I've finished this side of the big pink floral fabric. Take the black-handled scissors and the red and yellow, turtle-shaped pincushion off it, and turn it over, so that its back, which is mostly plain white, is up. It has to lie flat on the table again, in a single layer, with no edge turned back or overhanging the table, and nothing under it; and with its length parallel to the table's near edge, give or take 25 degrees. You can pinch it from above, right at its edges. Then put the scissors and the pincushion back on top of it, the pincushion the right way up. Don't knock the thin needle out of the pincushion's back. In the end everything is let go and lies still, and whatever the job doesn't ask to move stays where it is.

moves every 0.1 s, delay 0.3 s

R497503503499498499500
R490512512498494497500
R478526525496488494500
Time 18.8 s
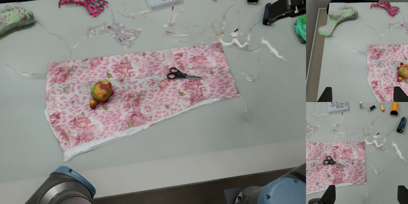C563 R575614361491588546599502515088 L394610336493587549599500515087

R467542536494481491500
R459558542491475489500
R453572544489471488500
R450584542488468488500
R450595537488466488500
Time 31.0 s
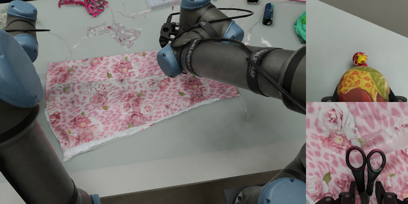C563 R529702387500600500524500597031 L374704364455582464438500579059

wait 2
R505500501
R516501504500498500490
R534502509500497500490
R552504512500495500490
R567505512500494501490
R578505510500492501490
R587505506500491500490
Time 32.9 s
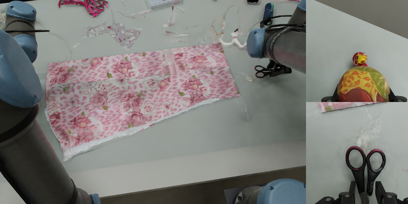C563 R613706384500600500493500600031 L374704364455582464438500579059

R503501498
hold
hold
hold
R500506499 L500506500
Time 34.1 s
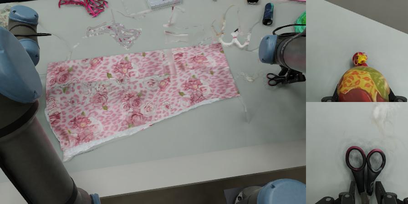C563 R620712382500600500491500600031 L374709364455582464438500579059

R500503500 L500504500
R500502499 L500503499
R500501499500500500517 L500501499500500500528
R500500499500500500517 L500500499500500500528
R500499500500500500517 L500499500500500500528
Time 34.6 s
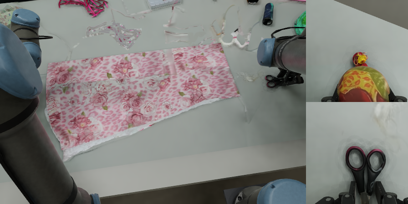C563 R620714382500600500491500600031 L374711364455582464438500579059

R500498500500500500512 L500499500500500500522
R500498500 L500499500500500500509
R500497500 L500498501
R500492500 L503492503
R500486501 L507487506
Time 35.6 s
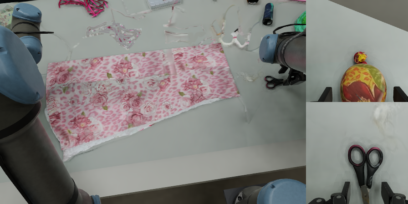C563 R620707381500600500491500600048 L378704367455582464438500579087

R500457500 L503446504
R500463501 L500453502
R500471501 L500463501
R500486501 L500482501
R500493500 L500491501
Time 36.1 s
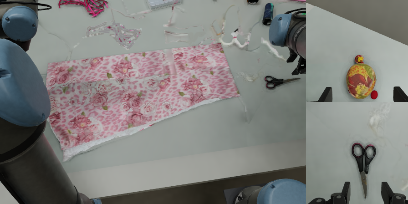C563 R620689381500600500491500600048 L382682370455582464438500579087

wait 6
L503501498500500499500
L512504490501501497500
L526508479503502494500
L540514467505503490500
L551518458507504488500
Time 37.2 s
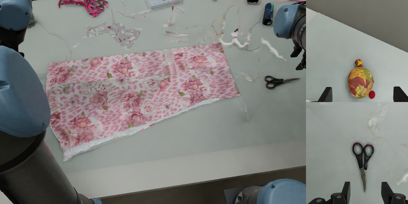C563 R620686381500600500491500600048 L383678369456582465438500579087

L558522450508506486500
L564525443509507485500
L566528439509508483500
L567531438509508483500
L565532439509509484500
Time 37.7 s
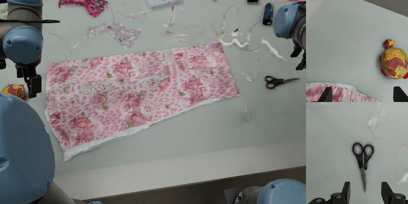C563 R620686381500600500491500600048 L403685353468592476443502582087

L561532441509508486500
L553529446509508487500
L544526454507507489500
L533520465505506492500
L521514478503503495500
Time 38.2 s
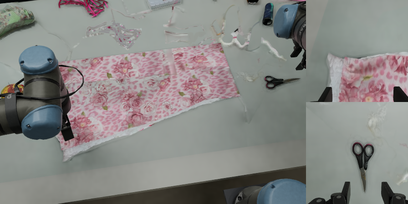C563 R620686381500600500491500600048 L433699326490599493455502589087

L509506490502501498500
L502503497
hold
L500502498
L500501498
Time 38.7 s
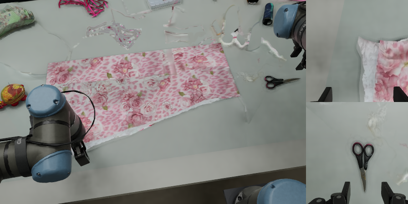C563 R620686381500600500491500600048 L444705315500600500461500592087

L500501498
hold
hold
hold
hold
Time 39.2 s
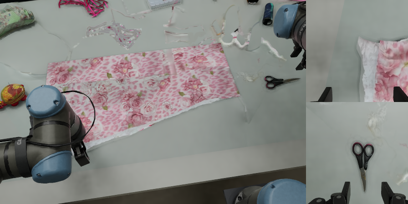C563 R620686381500600500491500600048 L444706315500600500461500592087

R492503501500499500500
R471509501500496500500
R441518500500492500500
R416525494500489500500
R402530485500487500500
R401532474500486500500
R407531466500486500500
R422527463500488500500
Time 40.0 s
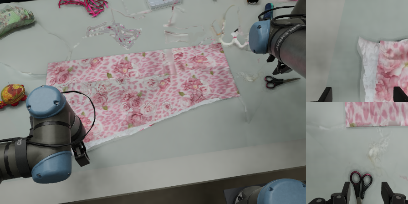C563 R593694379500600500479500598048 L444706315500600500461500592087

R441521467500490500500
R464514477500494500500
R484506490501497500500
R496501498
hold
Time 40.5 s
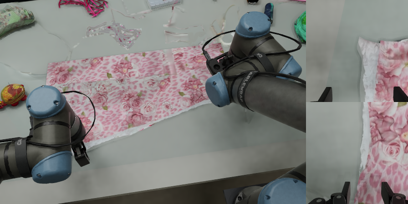C563 R560705364500600499461501592048 L444706315500600500461500592087

hold
hold
R500506501500500500476 L500505502500501500460
R500511502500500500476 L500510503500501500460
R500514502499500500476 L500513504500501500460
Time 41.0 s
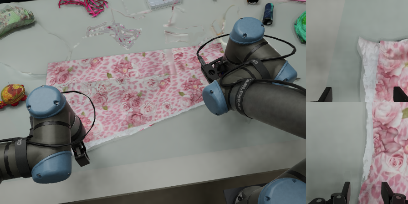C563 R559706363500600500461500592048 L444706315500600500461500592087

R500513501500500500491 L500512502500500500460
R500512500 L500511501500500500470
R500511500 L500511501500500500477
R500508500 L500509501500500500491
R500507500 L500507500
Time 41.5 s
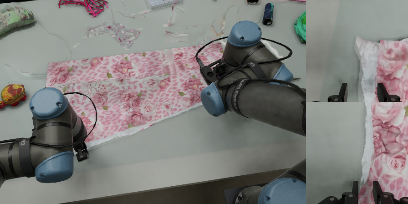C563 R559711364500600500461500592024 L444710316500600500461500592033

R500505500 L500504500
R500504500 L500503500
R500503500 L500503501
R500504500 L500503500
R500503500 L500502500
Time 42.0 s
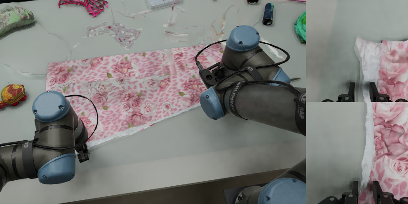C563 R559714364500600500461500592024 L444713316500600500461500592024

L499501500
R500500500499500500476 L499501501500500500476
R500500500499500500476 L499500501500500500476
R500500500500500500476 L500500500500500500476
R500500500500500500490 L500500501500500500491
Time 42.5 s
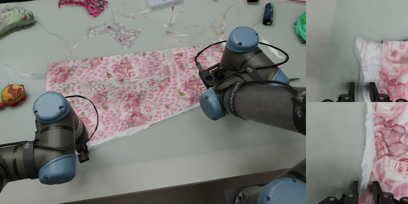C563 R559714364500600500461500592024 L444714316500600500461500592024

R500500500500500500490 L500500501500500500491
R500500500500500500490 L500500501500500500491
hold
hold
R500492500 L500492501
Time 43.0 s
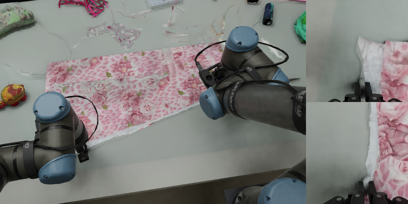C563 R559714364500600500461500592010 L444714316500600500461500592009

R500485500 L500485500
R500479500 L500479500
R500479500 L500479500
R500486501 L500487500
R499494501 L500495500
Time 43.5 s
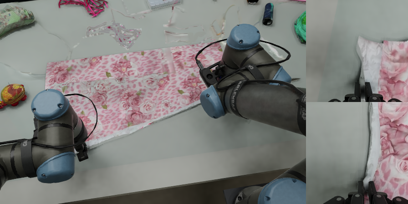C563 R559710364500600500461500592010 L444710316500600500461500592009

hold
hold
hold
hold
hold
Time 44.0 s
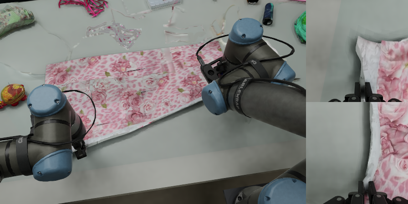C563 R559707364500600500461500592010 L444706316499600500461500592009

hold
hold
hold
hold
hold
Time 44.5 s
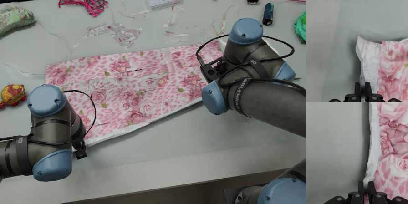C563 R559707364500600500461500592010 L444707316500600500461500592009

R500500500499500501490 L500494500
R500500499499500503490 L500488500499500502491
R500499499498501504490 L500482501499500503491
R500499499499501504490 L500482502499500504491
R500499499499501503490 L499484502499500503491
R500499498 L499484502499501503491
R501497497499501502491 L499483503499501503491
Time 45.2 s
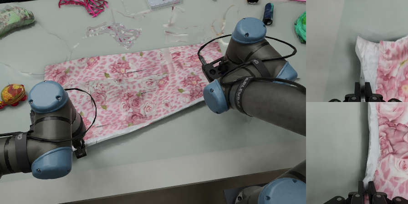C563 R559707363496600498462500592010 L444702315497600498462500592009

R501496496499501503491 L499482503500501503491
R501496495498501504491 L499482503499501503491
R500496496499501503491 L499482502499501503491
R501497496499501503491 L500482503499501503491
R501497497 L499485502500501503491
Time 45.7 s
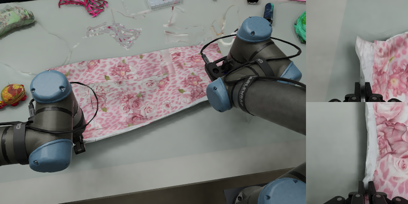C563 R559706362492600497463500593009 L444695316492600497463500593009

R501496495499501502491 L499485502
R501494493499502502491 L499484500500502502491
R501493491499502502491 L500482500500502502491
R502493491499502502491 L500481500499502503492
R501493491499502502491 L500481501499501503492
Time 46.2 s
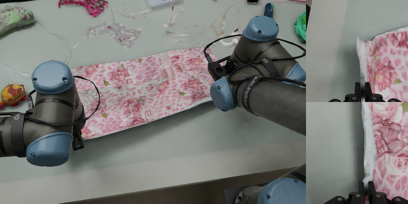C563 R559704360488599496464500593009 L444689316489599495464500593009

R501494491499502503492 L500481500500501503492
R501494491499502502492 L500482500500502502492
R502495493 L499485500
R503484481499503502492 L500472495499503503492
R504474469499504504492 L501458487499504504492
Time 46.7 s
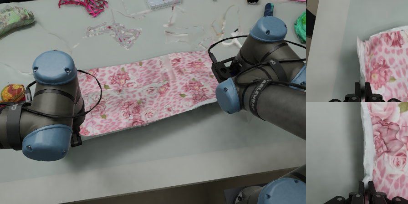C563 R560702356485599495467500594009 L444681316485599495467500594009

R505465459499506505492 L502446484500505504492
R506465459499506504492 L502448484500505503492
R506460462499506503492 L501446487500505503492
R504454466500505502491 L501443488500505503492
R504449468500505501492 L501441490500505502492
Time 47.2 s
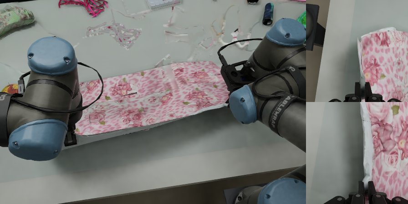C563 R562690343479598494473500596009 L445664310480598494473500596009

R504448468500505501492 L501441490500506502492
R504452473500505501492 L501447493500505501492
R502456479500504501492 L500452495501504501492
R501463488 L500461499
R501466494500502501492 L499465501500502500492
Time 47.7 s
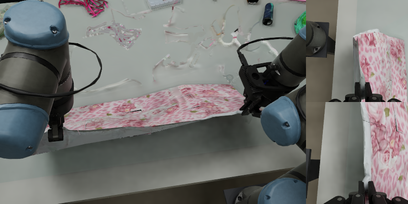C563 R564669328477597495481500598009 L445639305476597495482501598009

R500477499 L499476503
R500484501 L499483504
R500490502 L500490504
R500490502 L500490505
R500490502 L499490504
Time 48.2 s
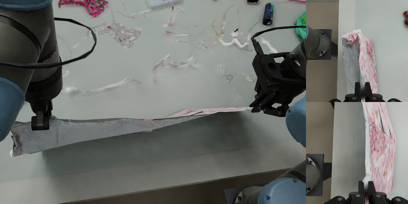C563 R565656325476597496484500599009 L445625306476597496484500599009

R500490502500501500491 L499489504
R499492504 L499490505
R499494506 L499492508
R499495508 L499494509
R499494509 L498494509
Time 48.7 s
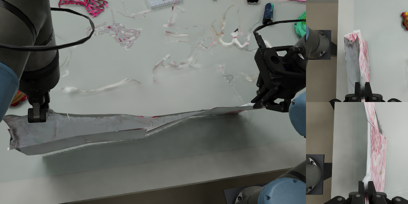C563 R564652326476597496485500599009 L445621308476597496484500599009

R499494509 L499494508
R499494509 L498494508
R499497511 L498496511501501500492
R498499514 L498498515
R498501516 L498500517
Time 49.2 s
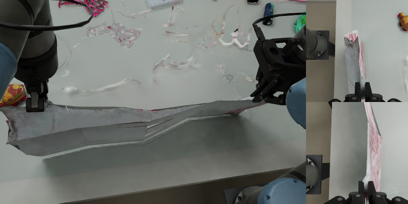C563 R564650330476597496485500599009 L445620311476597496484501599009

R498501516 L497500517
R498501513 L497500514
R498501513 L497500514
R498501514 L498500514
R498501516 L497500517
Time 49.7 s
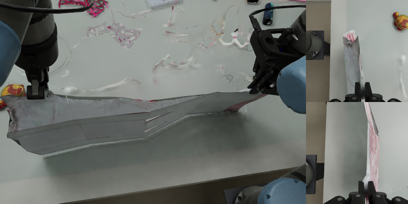C563 R563650336476597496485500599009 L443620318476597496485500599009

R498501516 L497500517
R498500513 L497500514
R499501513 L498500513
R498501514 L498500515
R498501516 L497500517
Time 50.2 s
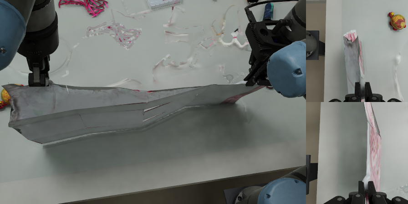C563 R562651342476597496485500599009 L442621325476597496485500599009

R498501516 L497500517
R499501513 L497500514
R499501513 L498500514
R498501514 L497500515
R498501515 L497500516
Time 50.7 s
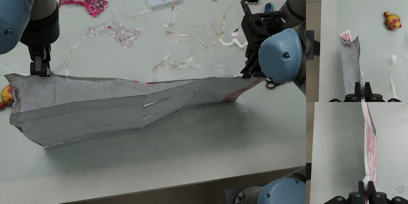C563 R561652349476597496485500599009 L442622331476597496485500599009

R498501514501501500492 L497500515
R499500512 L498500513
R499500509 L498499509
R500500508 L498500508
R499501508 L498500508
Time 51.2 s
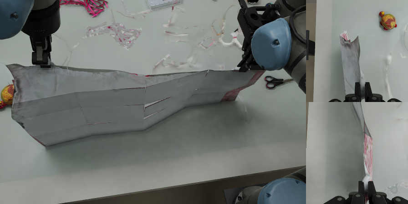C563 R560653354476597497485500599009 L441623337476597496485500599009

R500501509 L498500510500501501492
R499501508 L498500509
R500501508 L498500508
R499501507 L499500507
R500500506 L499499507
